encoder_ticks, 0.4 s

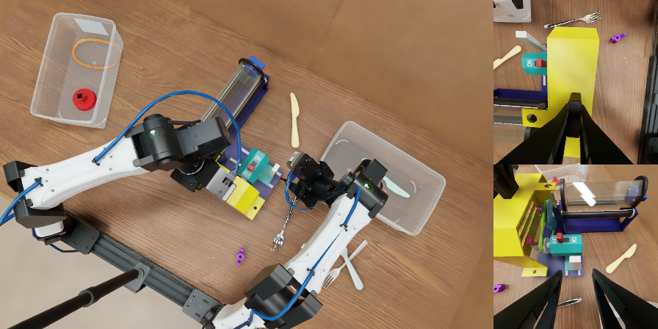R joints -12 124 110 -84 -48 -101, 416 -220 163, 7 74 -67, 99 -10 -1, 44. L joints -40 116 121 -82 12 53, 310 -56 204, -2 -28 -96, -100 8 0, 15. Camera 271 -180 959, 14 8 -99, 49 -87 0
1910,3459,3304,1094,1502,894,44,1591,3373,3429,1119,2188,2652,15

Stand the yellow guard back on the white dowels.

1910,3459,3304,1094,1502,894,45,1595,3373,3427,1123,2187,2657,13
